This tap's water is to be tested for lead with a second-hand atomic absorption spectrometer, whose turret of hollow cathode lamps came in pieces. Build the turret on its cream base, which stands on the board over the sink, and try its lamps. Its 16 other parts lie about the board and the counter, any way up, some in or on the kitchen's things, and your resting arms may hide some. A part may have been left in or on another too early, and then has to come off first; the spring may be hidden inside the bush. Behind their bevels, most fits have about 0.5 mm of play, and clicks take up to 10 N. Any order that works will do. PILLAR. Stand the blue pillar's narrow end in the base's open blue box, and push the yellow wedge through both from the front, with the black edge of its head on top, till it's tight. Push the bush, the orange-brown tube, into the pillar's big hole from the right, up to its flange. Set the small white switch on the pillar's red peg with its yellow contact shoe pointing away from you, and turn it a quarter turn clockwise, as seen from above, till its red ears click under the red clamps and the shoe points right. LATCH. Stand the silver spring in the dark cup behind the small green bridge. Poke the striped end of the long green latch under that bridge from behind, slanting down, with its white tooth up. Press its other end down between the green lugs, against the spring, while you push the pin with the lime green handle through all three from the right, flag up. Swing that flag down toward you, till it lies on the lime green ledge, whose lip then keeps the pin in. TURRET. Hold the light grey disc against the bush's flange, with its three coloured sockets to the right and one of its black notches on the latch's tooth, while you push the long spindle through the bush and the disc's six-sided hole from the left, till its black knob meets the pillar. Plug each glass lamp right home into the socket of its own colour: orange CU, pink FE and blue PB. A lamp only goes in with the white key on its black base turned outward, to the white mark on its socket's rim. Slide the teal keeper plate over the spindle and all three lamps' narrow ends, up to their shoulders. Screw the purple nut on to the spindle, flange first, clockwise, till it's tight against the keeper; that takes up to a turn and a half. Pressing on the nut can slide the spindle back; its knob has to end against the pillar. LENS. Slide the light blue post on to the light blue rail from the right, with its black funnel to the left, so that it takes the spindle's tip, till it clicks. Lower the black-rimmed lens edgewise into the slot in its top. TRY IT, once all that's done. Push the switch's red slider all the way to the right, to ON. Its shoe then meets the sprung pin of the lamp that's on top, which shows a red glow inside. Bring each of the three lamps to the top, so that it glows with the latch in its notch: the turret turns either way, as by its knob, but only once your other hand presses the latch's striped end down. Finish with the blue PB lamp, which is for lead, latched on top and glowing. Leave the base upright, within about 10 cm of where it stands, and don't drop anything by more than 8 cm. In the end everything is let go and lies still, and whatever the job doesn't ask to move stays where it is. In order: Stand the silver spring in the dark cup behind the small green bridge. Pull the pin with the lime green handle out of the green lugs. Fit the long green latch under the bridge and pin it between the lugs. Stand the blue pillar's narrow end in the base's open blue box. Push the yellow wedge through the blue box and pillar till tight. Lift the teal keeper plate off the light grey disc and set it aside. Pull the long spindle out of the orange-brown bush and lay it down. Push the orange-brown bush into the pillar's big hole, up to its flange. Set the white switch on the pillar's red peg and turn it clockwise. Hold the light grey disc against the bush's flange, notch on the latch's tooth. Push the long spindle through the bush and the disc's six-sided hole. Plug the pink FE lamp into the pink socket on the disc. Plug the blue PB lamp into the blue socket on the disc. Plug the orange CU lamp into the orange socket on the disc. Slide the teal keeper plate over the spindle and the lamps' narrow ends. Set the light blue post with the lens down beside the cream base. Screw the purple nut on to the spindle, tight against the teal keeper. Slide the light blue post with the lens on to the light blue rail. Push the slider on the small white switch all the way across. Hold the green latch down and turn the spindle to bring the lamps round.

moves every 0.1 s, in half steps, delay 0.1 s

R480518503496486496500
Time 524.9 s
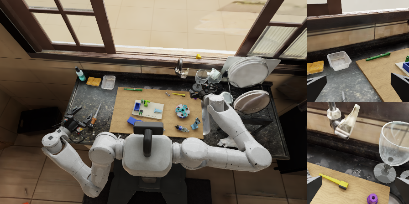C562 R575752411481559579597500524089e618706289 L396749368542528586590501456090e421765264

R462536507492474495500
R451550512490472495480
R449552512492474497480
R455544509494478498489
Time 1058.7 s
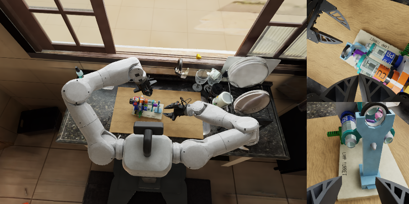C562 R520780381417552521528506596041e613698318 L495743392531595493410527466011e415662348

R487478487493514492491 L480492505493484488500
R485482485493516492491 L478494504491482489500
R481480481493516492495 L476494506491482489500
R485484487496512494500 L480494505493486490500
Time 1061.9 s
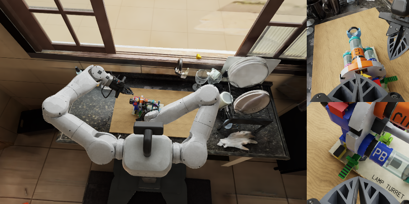C562 R484777373474581552591503542000e569687359 L468748397577562486470515406000e386684337

R474514504498508496500 L486514501489492493500
R478516504 L488514501490494495500
R482516505500504500500 L490514501490494495500
R484516505 L492512503492494495500
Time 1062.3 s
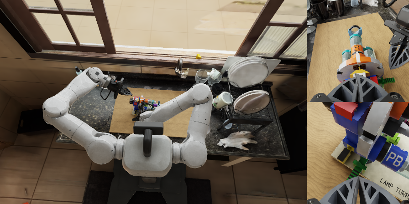C562 R479779374478582552593502537000e561689362 L466751397580558485476509403000e386686337

R488518503 L492512501492494497500
R490516505500502498500 L490512501492494497500
R490514503 L492510503492496497500
R490512503 L492508503494496496500
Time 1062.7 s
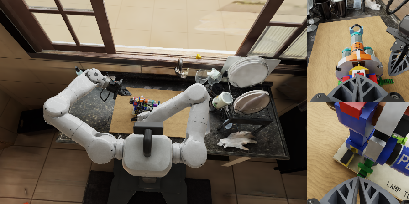C562 R477782375479582553593501536000e557691363 L464753397582555485479504402000e385688338

R494508500 L496506500
R498504500 L498508500
L498510500498498498500
L498510502
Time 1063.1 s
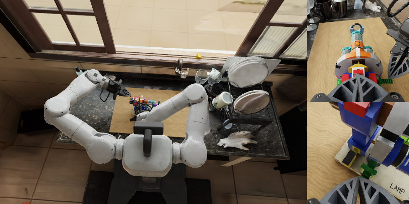C562 R476783375479582553593501536000e556692363 L464754397583553485480502402000e385689338

L498510502498498498500
L500508502
L500508500498498500500
L500508502
